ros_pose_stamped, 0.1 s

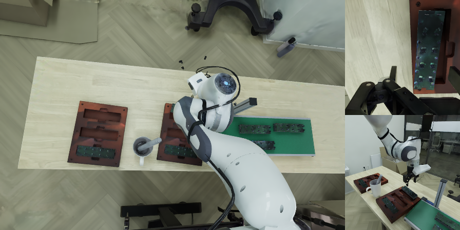R 682 -51 123, 6 2 -100, -97 23 -6, 76. Camera 454 204 1004, 20 -18 -96, -3 -98 18
pose: {position: {x: 0.6816, y: -0.0508, z: 0.1226}, orientation: {x: -0.619, y: 0.785, z: -0.013, w: 0.029}}
gripper: {position: 0.0760}

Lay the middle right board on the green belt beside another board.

pose: {position: {x: 0.6894, y: -0.0568, z: 0.1025}, orientation: {x: -0.612, y: 0.790, z: -0.021, w: 0.021}}
gripper: {position: 0.0762}
